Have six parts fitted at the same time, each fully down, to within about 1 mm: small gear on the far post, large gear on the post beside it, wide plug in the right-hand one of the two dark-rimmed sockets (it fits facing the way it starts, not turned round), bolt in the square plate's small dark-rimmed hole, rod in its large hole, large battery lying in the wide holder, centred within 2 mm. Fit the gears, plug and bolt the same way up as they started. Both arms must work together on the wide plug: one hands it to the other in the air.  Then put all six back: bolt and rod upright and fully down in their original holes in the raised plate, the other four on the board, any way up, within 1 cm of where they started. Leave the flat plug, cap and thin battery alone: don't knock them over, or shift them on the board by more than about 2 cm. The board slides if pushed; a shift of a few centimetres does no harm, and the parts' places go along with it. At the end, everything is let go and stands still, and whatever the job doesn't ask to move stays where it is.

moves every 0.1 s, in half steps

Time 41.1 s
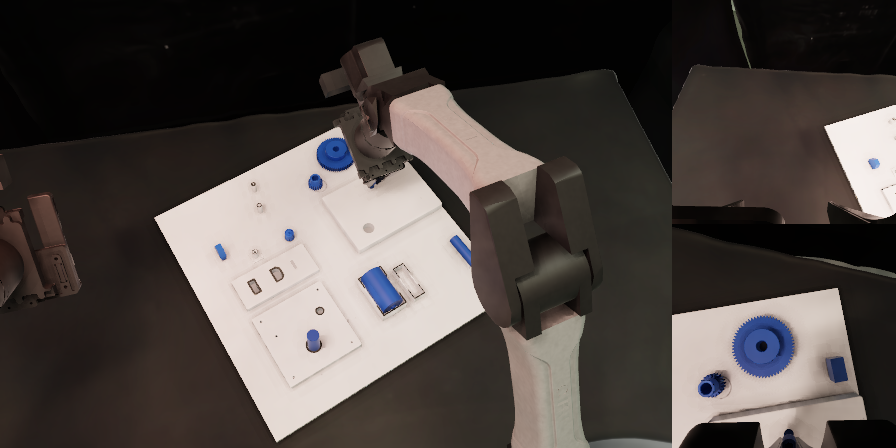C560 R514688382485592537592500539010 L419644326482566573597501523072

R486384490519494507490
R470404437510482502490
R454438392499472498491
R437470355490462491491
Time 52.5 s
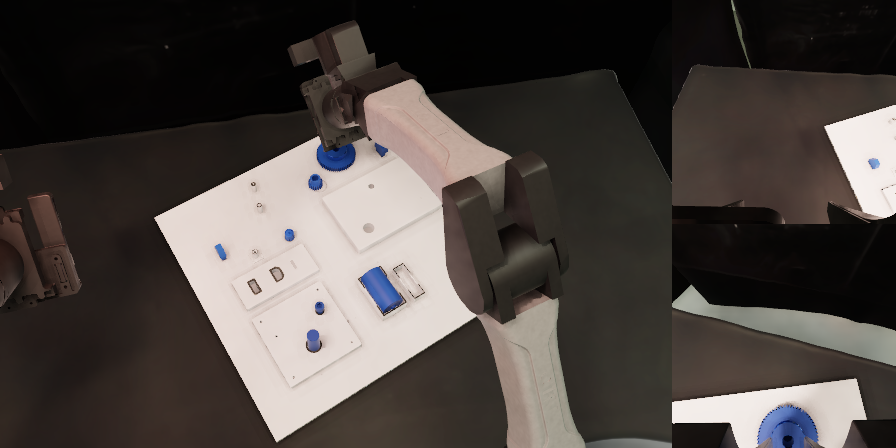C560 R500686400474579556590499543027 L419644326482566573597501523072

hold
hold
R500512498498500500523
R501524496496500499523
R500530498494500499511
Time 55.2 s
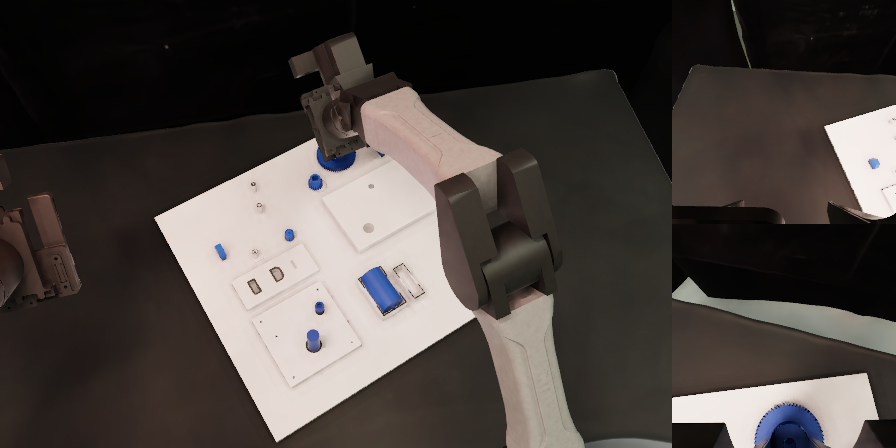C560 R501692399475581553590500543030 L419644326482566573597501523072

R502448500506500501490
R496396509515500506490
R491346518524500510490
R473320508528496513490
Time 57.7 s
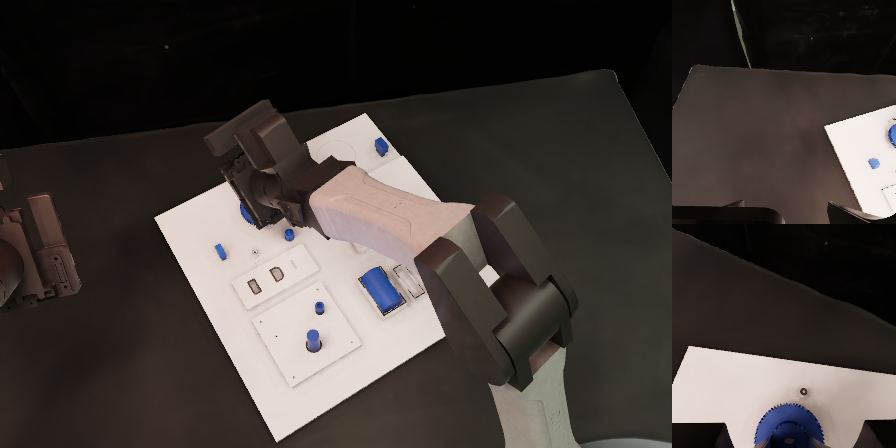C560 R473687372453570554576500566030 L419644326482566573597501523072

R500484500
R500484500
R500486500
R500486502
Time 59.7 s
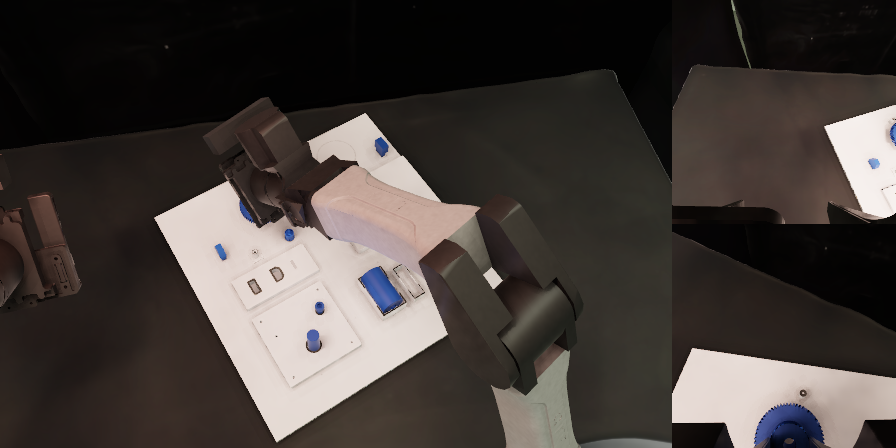C560 R473686372453569555575499566030 L419644326482566573597501523072

R496534507493500494490
R496538509486500488490
R494540509481500483490
R488532514483500486490
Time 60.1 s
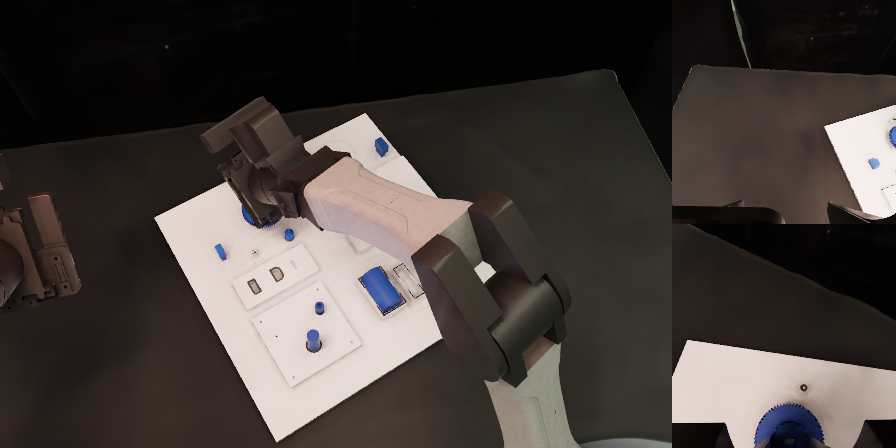C560 R473687371457575550575499566030 L419644326482566573597501523072

R490534514484500488490
R493544511486500488490
R496552507488500491490
R499552504490500491490
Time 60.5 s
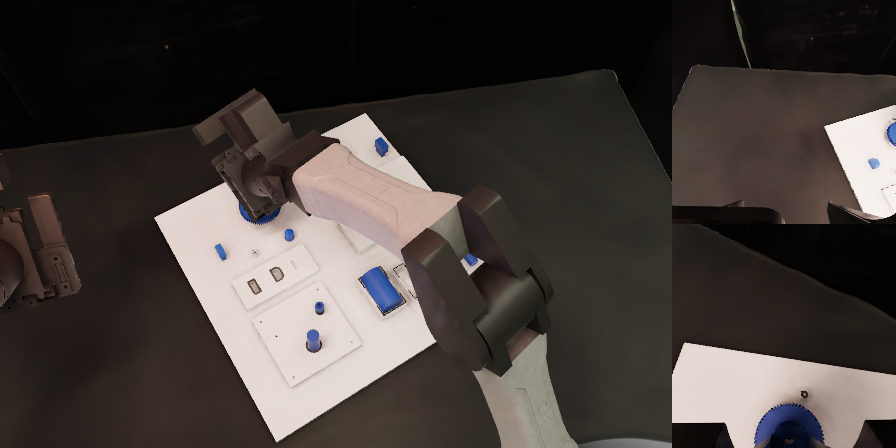C560 R472687373459578548575499566030 L419644326482566573597501523072

R502552500489500493490
R502548499489500493490
R502548499489500493490
R502548499489500493490
R502548499489500493490
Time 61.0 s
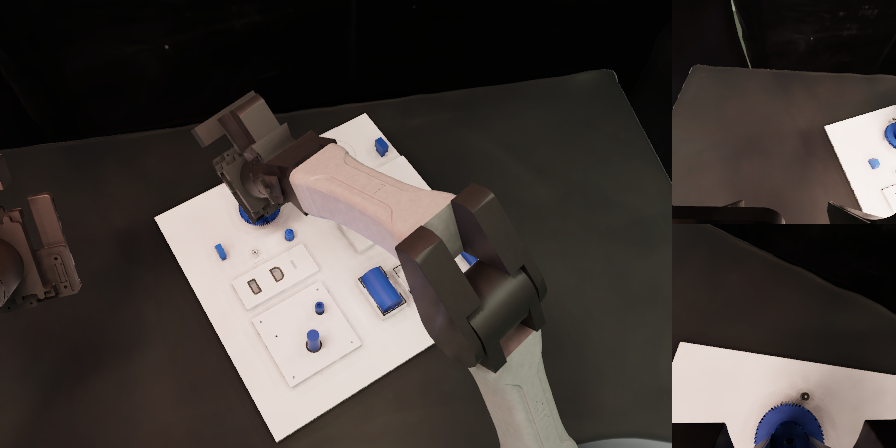C560 R471690373460579546575499566030 L419644326482566573597501523072

R504538499493500494490
R505522497495500497490
R505516497
R503516497
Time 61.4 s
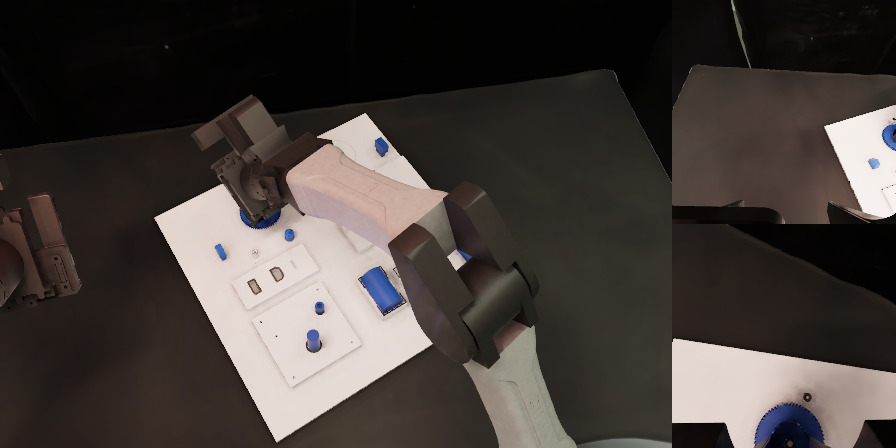C560 R471692373461580545575499566030 L419644326482566573597501523072

R503516497
R503516497
R495484505503500503517
R486454515508500508517
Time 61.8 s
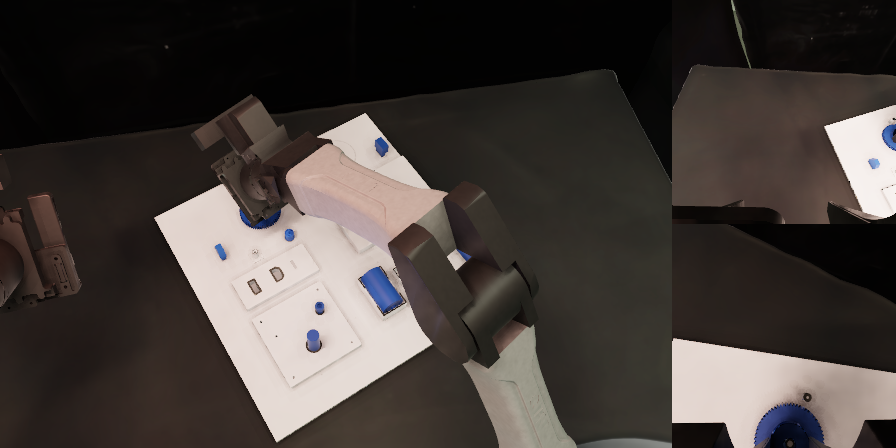C560 R472692373461580545575499566038 L419644326482566573597501523072

R489456512508500508516
R489458512506500508500
R491446512510500509500
R490432514512500509500
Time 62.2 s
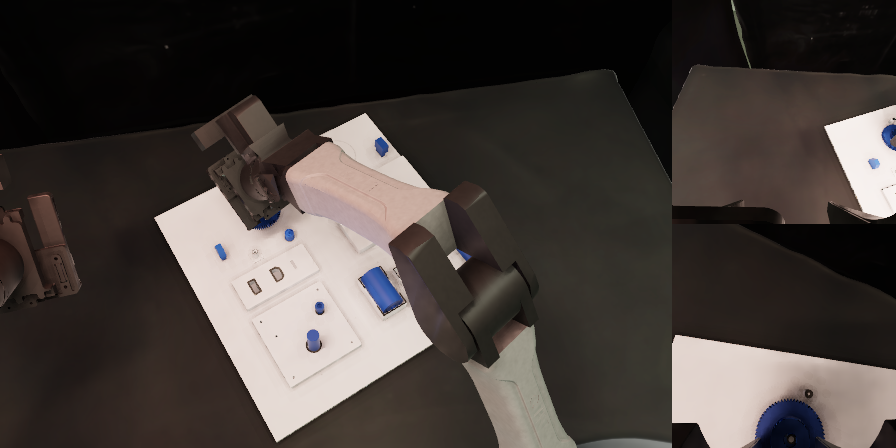C560 R472692372461581543575500567046 L419644326482566573597501523072

R488392514516500512500
R488352514521500515500
R516340537522508518500
R543340558522514518500
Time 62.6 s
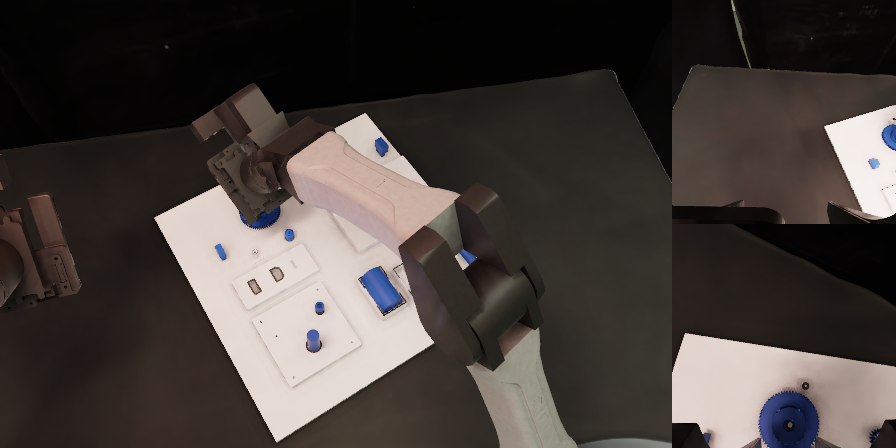C560 R474685372462582543575500566046 L419644326482566573597501523072

R580390575521522515500
R609444584516528510500
R599498566509524504500
R577538539502520499500
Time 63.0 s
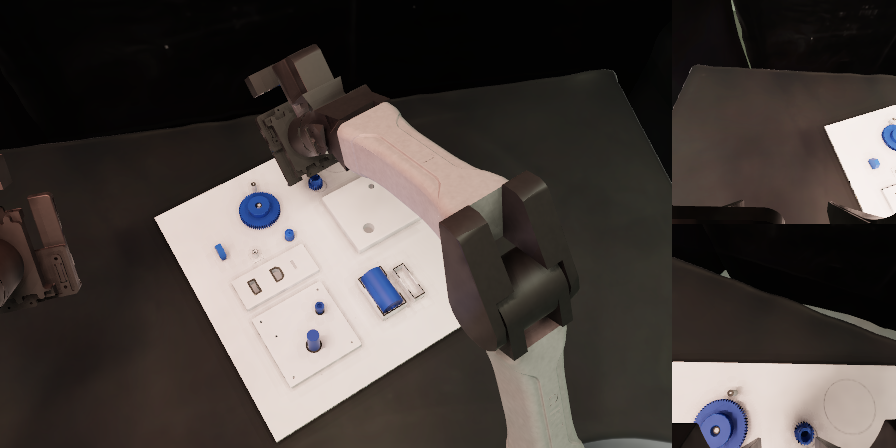C560 R490682384467580550584501554046 L419644326482566573597501523072

R538532520504512499500
R511524507504504499500
R506512501
R505500503
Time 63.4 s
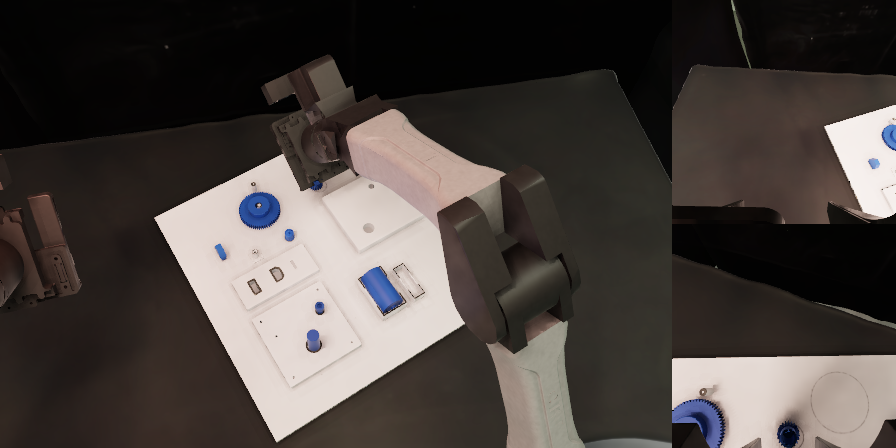C560 R493688385469581550585501553046 L419644326482566573597501523072

R503490505506504501500
R502486507506504501500
R503486505506504501500
R503486503
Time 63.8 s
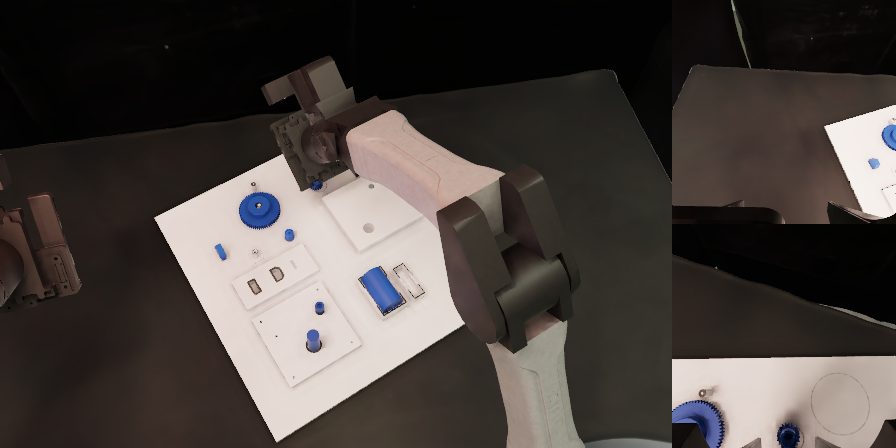C560 R492688385469581550585501552046 L419644326482566573597501523072

R503488503
R501484502
R501482504
R500482502
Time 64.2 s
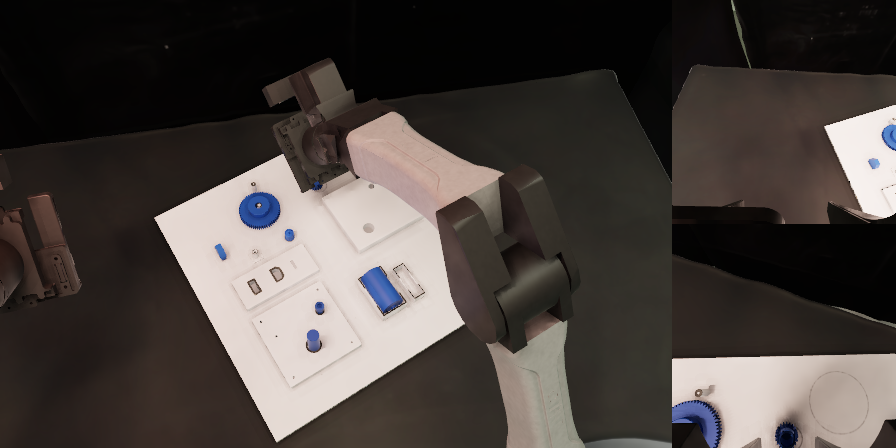C560 R493689385469581551586500552046 L419644326482566573597501523072

R500482502
R500484502
R500484502
R500490502
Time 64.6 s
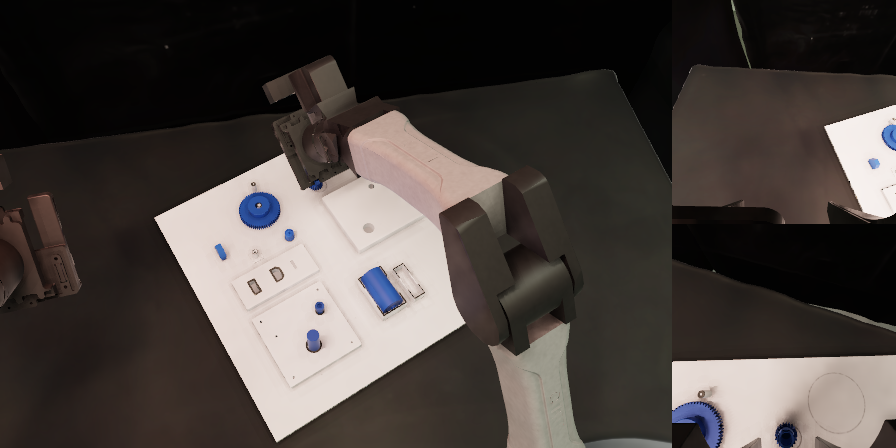C560 R493687386469580552586500551046 L419644326482566573597501523072

hold
hold
hold
R498510500499498498487
R496520499499498498487
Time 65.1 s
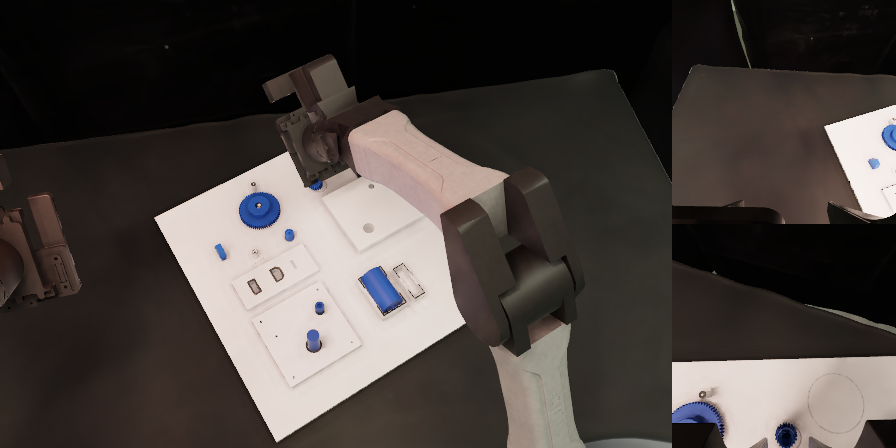C560 R493686386469579552586500551033 L419644326482566573597501523072

R496526499
R497534497495500497500
R498538493493498494500
R498540493493498494500
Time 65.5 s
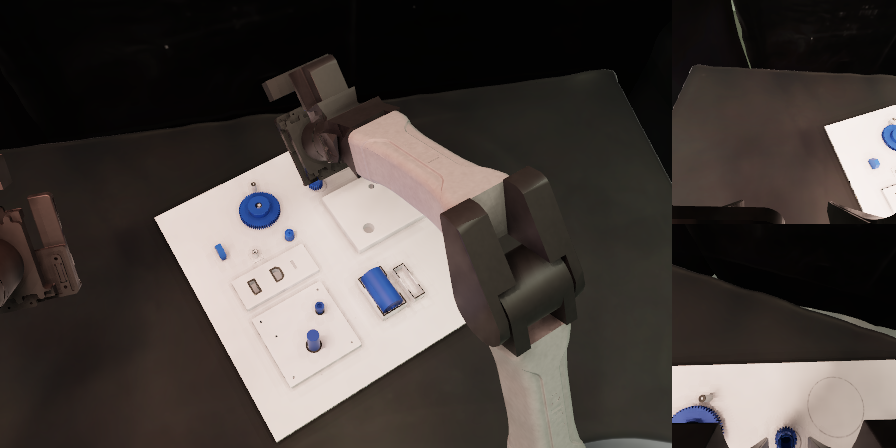C560 R492686386468579553586500551034 L419644326482566573597501523072

R498538493493498494500
R498540493493498494500
R498540493493498494500
R498540493493498494500
R498540493493498496500
R498540493493498496500
R498536493493498496500
R498528491493498496500
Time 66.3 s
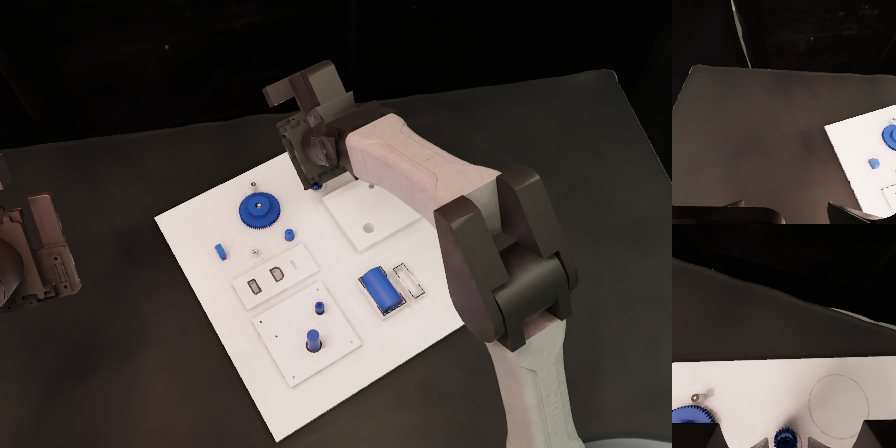C560 R493690386470580551586500551034 L419644326482566573597501523072

R498512493
R497502497
R498496500
hold
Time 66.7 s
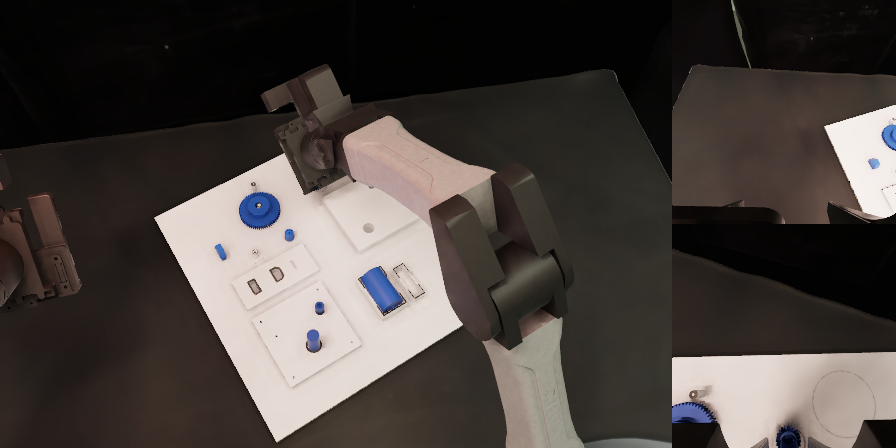C560 R492692385470581550586500552034 L419644326482566573597501523072

R498496501
R497494503
R497494503
R497494503
R497494505
R499494506
R497494505
R497494503
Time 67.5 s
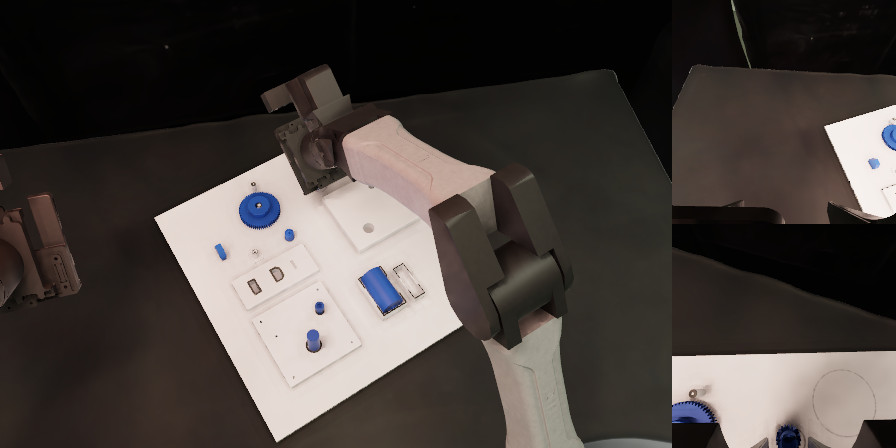C560 R492692385470581550586500552034 L419644326482566573597501523072

R499494504
hold
hold
hold
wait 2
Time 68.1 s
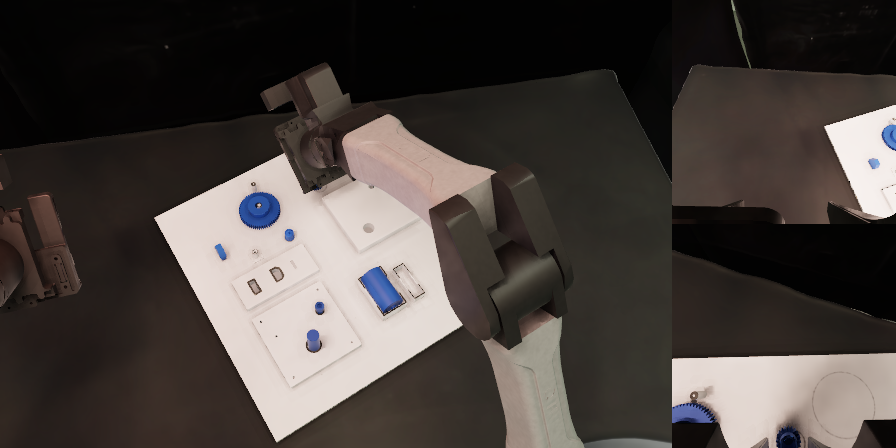C560 R492691386470581550586500552034 L419644326482566573597501523072

R500500500502500500466
R500500500502500500466
R500500500500500500482
R500500500500500500488
